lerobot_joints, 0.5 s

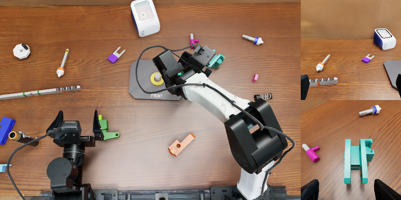R joints 32 115 78 -34 52 66, 436 -136 105, 61 -56 -57, -68 -73 -1, 62. L joints 4 1 2 -6 4 0, 244 248 178, 100 -1 -10, -1 -100 -1, 98. Camera 49 44 896, 31 -1 -95, -2 -100 0
{"right_j1.pos": 31.9, "right_j2.pos": 115.0, "right_j3.pos": 77.6, "right_j4.pos": -33.8, "right_j5.pos": 52.3, "right_j6.pos": 65.5, "right_grip.pos": 63, "left_j1.pos": 3.9, "left_j2.pos": 1.4, "left_j3.pos": 1.7, "left_j4.pos": -5.8, "left_j5.pos": 4.1, "left_j6.pos": 0.0, "left_grip.pos": 99}

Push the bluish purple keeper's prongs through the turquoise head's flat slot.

{"right_j1.pos": 33.3, "right_j2.pos": 117.3, "right_j3.pos": 73.4, "right_j4.pos": -30.1, "right_j5.pos": 57.3, "right_j6.pos": 68.7, "right_grip.pos": 64, "left_j1.pos": 3.9, "left_j2.pos": 1.4, "left_j3.pos": 1.7, "left_j4.pos": -5.8, "left_j5.pos": 4.1, "left_j6.pos": 0.0, "left_grip.pos": 99}
